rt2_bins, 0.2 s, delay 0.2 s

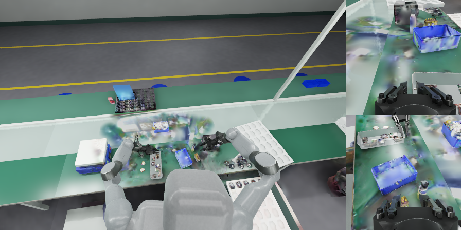R 574 -206 150, 2 61 -79, 100 -3 0, 41. L 579 157 26, 14 -83 -54, -99 -16 0, 21. Camera -41 21 1332, 63 1 -78, 5 -100 2

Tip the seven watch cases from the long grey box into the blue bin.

0 129 128 129 128 127 127 134 128 128 128 128 128 128 206
